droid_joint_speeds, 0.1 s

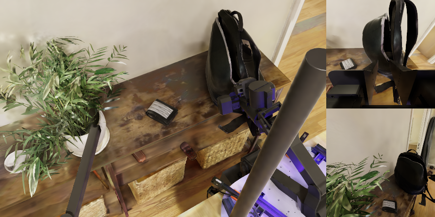R joints 1 27 44 -41 17 0, 214 -47 262, 88 -28 -39, -25 -96 12, 26. Camera -234 492 1060, 51 -28 -81, -49 -87 -1

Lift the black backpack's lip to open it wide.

[0.20, 0.05, 0.08, 0.12, 0.11, -0.01, 0.69]
